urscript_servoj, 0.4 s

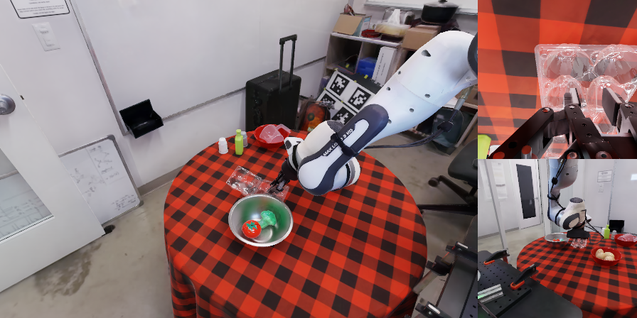R joints -24 59 20 -106 -3 188 -36, 704 -17 48, 47 18 -86, -36 93 1, 30. Camera 305 489 699, 58 -52 -63, -68 -73 -4
servoj([-0.4153, 1.0331, 0.3455, -1.8433, -0.0448, 3.2809, -0.6242])
rq_move(167)

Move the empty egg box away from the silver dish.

servoj([-0.4095, 1.0235, 0.3385, -1.8505, -0.0418, 3.2772, -0.6212])
rq_move(255)
